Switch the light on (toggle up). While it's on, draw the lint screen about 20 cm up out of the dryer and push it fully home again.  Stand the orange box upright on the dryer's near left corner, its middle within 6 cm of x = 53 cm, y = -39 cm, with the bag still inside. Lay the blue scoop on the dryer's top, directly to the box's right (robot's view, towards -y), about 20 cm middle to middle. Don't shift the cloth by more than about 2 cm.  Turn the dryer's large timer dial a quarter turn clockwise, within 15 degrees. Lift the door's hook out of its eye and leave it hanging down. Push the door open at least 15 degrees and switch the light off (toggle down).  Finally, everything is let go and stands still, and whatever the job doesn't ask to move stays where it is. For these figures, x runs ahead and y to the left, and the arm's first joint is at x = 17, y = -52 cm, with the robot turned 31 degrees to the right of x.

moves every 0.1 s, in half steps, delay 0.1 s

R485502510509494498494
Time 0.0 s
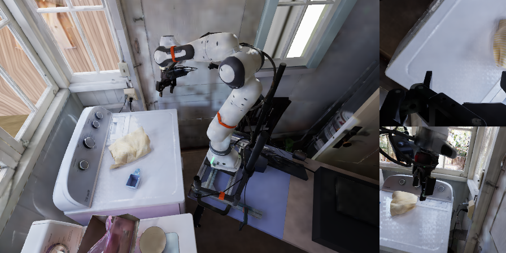C549 R460695484491596475433475430088e549600418

R467502520518490497494
R436504540536480492484
R411506555549472489489
R388506567560466486478
R376508574565464484486
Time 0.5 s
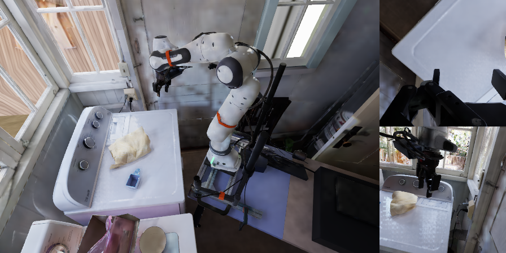C549 R452695489494600492441490420070e545600419

R370508579568462482474
R367508582569462485484
R365508583569464485473
R365506583569464487479
R363506583567464486475
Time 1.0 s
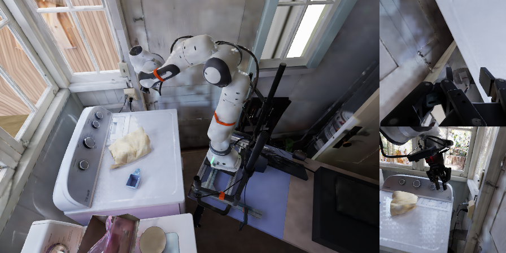C549 R429696502501593536465534413037e530601424

R363504583567462486484
R359504588568462489475
R358506592568462489482
R359510604565464490488
R359514619565464490500
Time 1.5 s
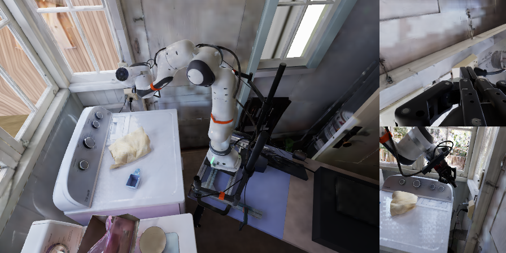C549 R406697517494568573491572431004e513607431

R370514624559468492500
R381516621552470492500
R399512604537478494500
R412504585526484497500
R429496563516490501500
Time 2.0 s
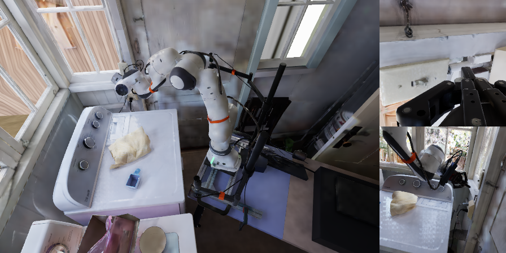C549 R387700538483543589507590458001e496619439

R444492548510494503500
R461492532506496502500
R475494520
R484498512
R489498507
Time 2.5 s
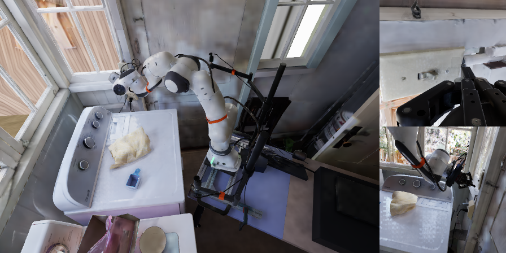C549 R380700544480538590507593463001e490625442

R494500507
R494500507
R496500505
R497500503
hold
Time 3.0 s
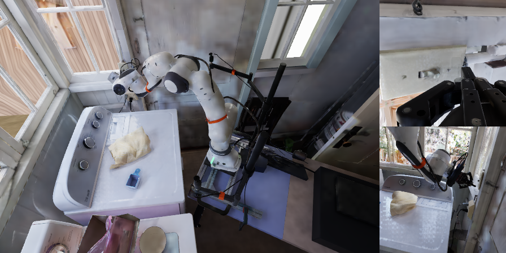C549 R379700545480538590508593463001e489626442

hold
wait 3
R503496505
R502494509
R502492513
R502490513
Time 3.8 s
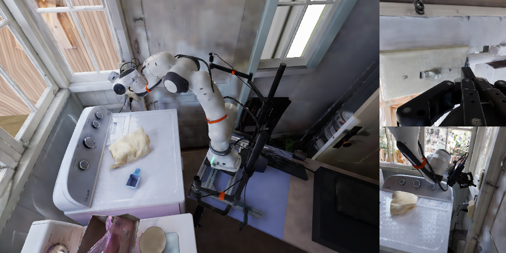C549 R379699546479537590508593463001e489626443

R502490513
R502490513
R502486509
R502482507
R504474507
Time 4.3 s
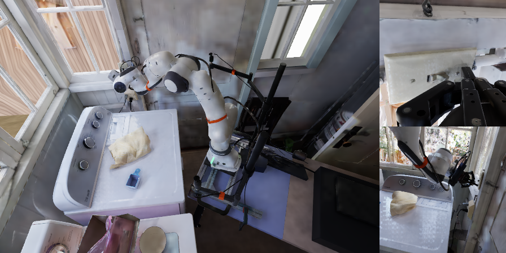C549 R379698548479537590509593464000e490626443

R506468508
R508464507
R510462507
R514460508
R514462508
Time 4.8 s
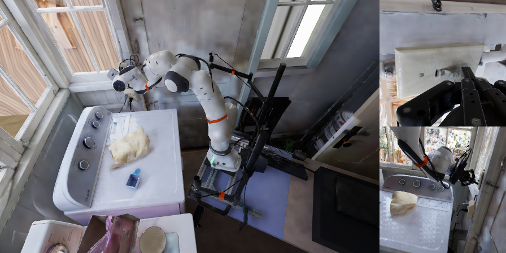C549 R377695548478537590509593464000e490626443

R514460508
R514456508
R514456508
R516460509
R516466509
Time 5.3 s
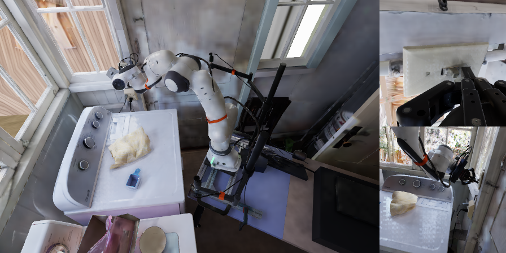C549 R377693547477538590510593464000e490625443

R518472509
R518476509
R518478509
R518480509
R518482509
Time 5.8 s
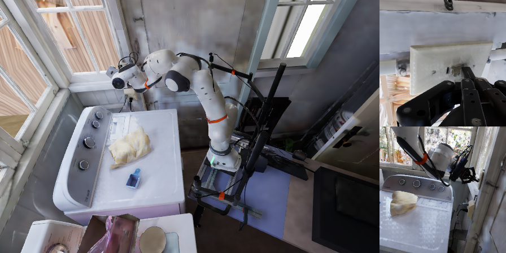C549 R377691547477538590509593463000e491624443

R518482509
R518482509
R516482509
R520484489
R524486468
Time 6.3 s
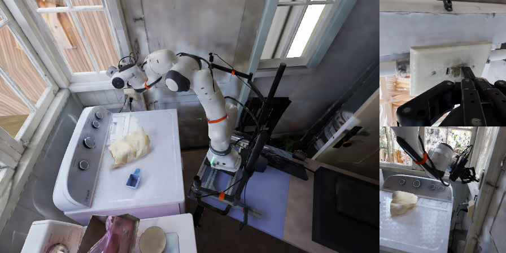C549 R377691547478538590509592463000e491624442

R528496425497512503514
R530508384491518508508
R519524366478536518514
R510546361465550527506
R502566371457558531516
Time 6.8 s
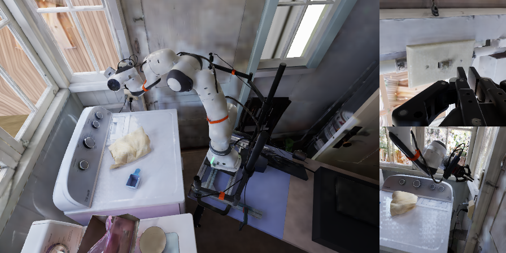C549 R380691536486543589500590456015e492621439

R496576386455562533509
R486578398454566535516
R476580405454568535509
R469582406454568535516
R466584404454568535509
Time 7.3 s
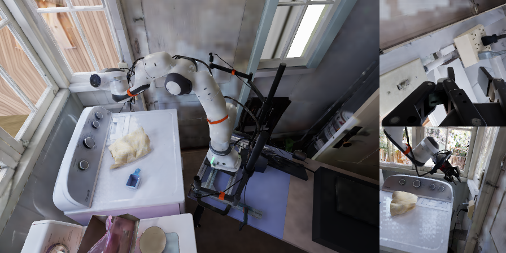C549 R381700516507568573462569439038e488624436

R464584402454570535516
R466582402452570534509
R466580402452570534516
R470580404452570534509
R471588400451572531514
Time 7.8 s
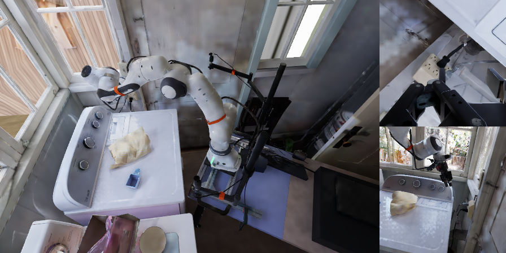C549 R377712500513589543425538445061e482631438

R471598393451572531507
R471614393457564527506
R468628397462556524500
R475626407470546518500
R481618417475540514500
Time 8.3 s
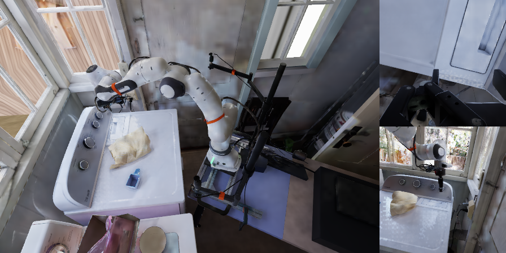C549 R372727484506599511405509471073e481635441

R489592432483532509500
R494572444485524508500
R500548458490518505500
R503532468493512502500
R505524474496510501500
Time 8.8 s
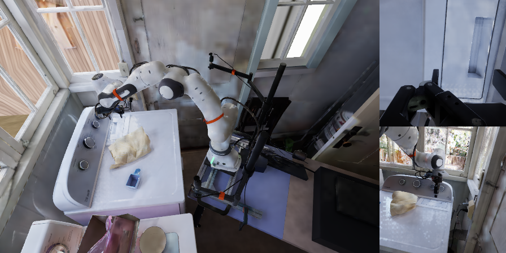C549 R369739476500600502401500484073e479637443

R505520474496508499500
R505522474496508499500
R505522474496508499500
R506518479498506499500
R504514487
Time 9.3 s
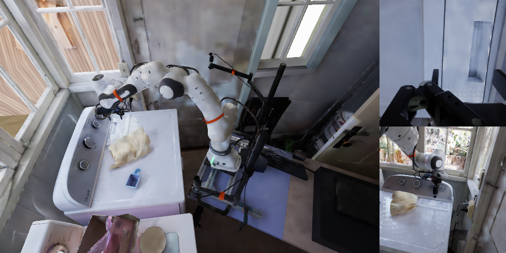C549 R369741474500600500401500487073e480637443

R504506495
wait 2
R500496500
R500496500
R500496500
R500496500
hold
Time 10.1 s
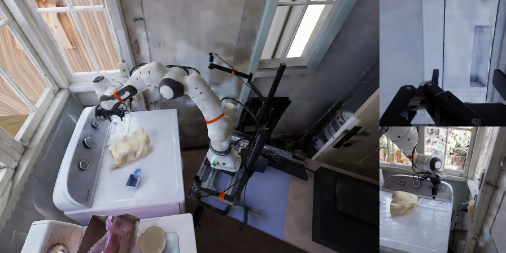C549 R369743473500600500401500488073e480637443

hold
hold
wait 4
R503520503
R502540501
R500564500
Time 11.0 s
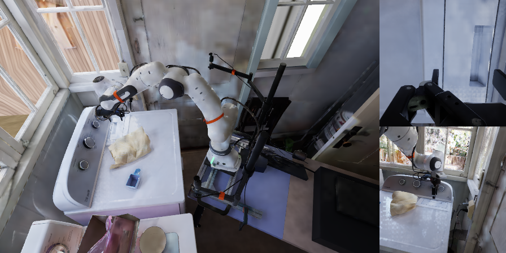C549 R370743473500600500401500488073e479638443

R494582498
R492588500
R489584501
R487566502
R487550502
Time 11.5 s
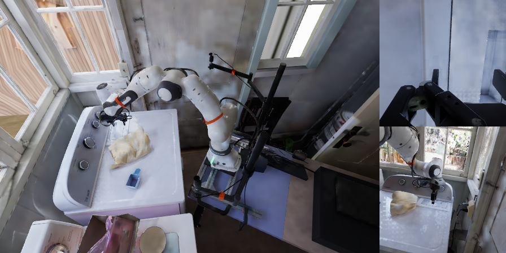C549 R371755473501600500401501488073e477641443

R484536504
R484528504
R484526504
R484526504
R484522504
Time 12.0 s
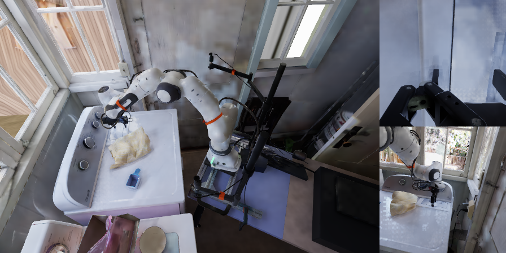C549 R371760473501600500401501488073e476644443

R484518504
R484514504
R484512504
R484510504
R487508502
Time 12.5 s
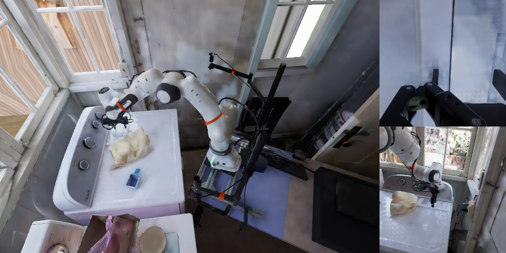C549 R371762473500600500401500488073e475645444

R491508503
R496508501
R499508502
R502508501
R504508499
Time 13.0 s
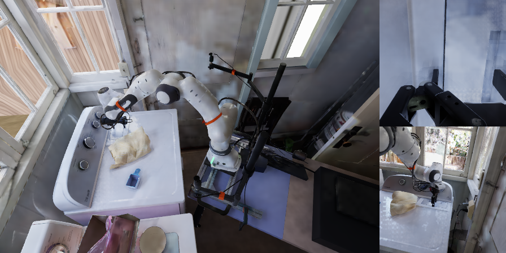C549 R369762473499600500401499488073e475646444

R504508499
R504502499
R504496499
R504496499499500498460
R504496499499500498460
R506498500499500498460
R509500497499500496460
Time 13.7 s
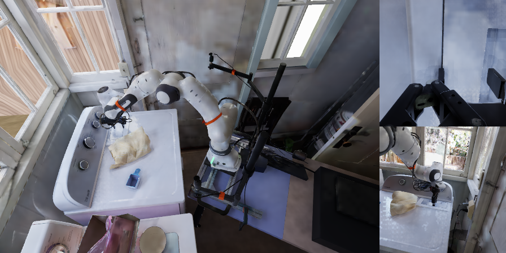C549 R369761473500600500401500488056e475646444

R501502496500498500460
R501502496500498500460
R501502496500498500460
R501502496
R501502496
R501502496
R501502496
R501502496
R501502496
R501502496
R501502496
R501502496
R501502496
R501502496
R501502496
R501478496
R501454496
R501406496
R502360494
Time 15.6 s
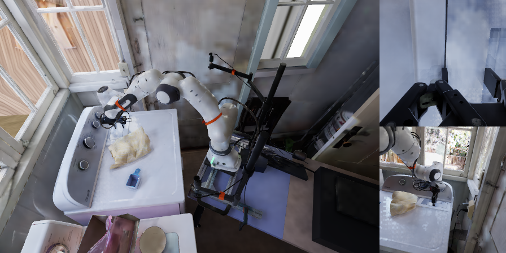C549 R369760474500600500401500489052e475645443

R502312494
R502282494
R502276494
R502284494
R502314494
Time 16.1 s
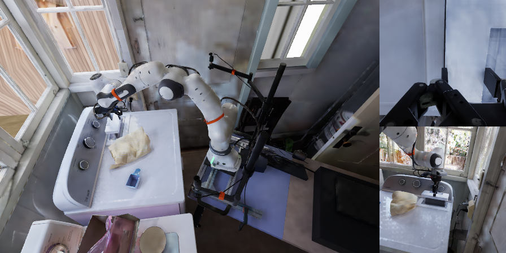C549 R369734474502600501401502489052e480636441

R500342494
R500380494
R500404494
R500432494
R500450494
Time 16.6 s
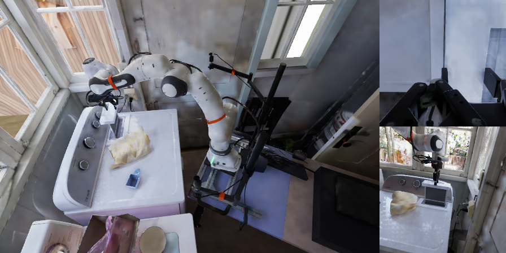C549 R369713474502600502401502489052e483631439

R500460494
R500462494
R500462494
R500466494
R500470494
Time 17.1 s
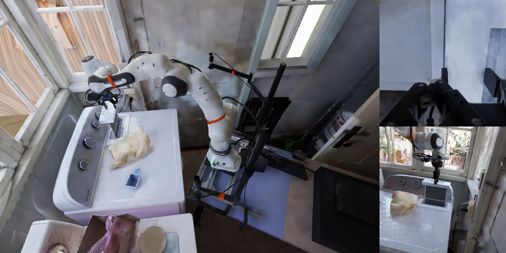C549 R369711474502600501401502489052e483631439

R500472494
R500472494
R500474494
R500504494
R500534494
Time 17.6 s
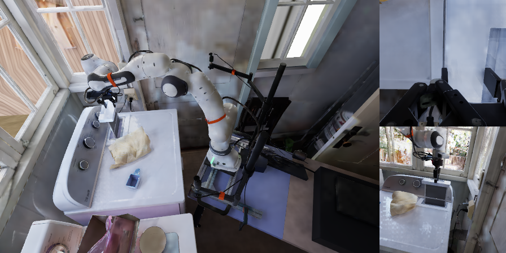C549 R369708474501600501401501489052e483630439

R500586494
R500630494
R500668494
R502688494
R501688496
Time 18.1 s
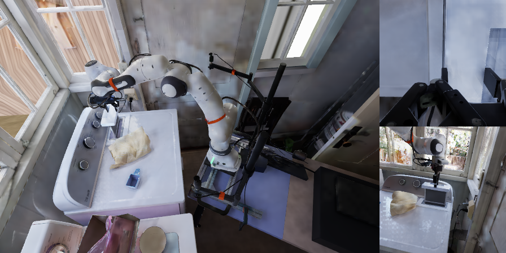C549 R369721474501600500401501489052e482632439

R501680496
R501654496
R501632496
R501600496
R501578496
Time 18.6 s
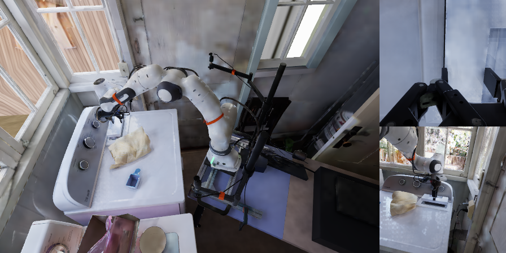C549 R369748474501600500401501489052e477640441

R501558496
R501546496
R501542496
R501542496
R501544496
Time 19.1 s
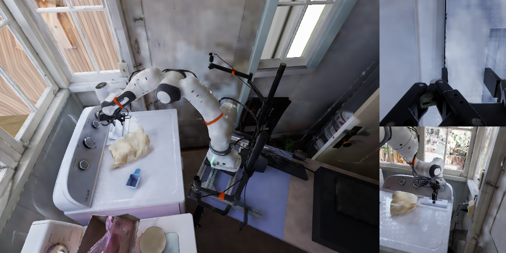C549 R369754473501600500401501489052e476643441

R501546496
R501548496
R501548496
R501548496
R501548496
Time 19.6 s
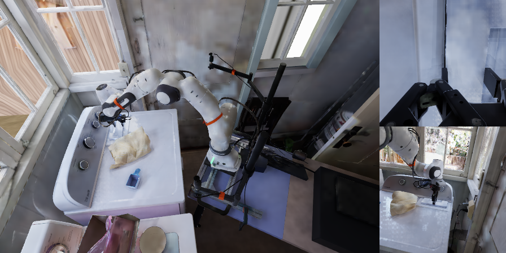C549 R369757473501600500401501489052e475644441

R501550496
R501552496
R501554496
R501556496
R503548497
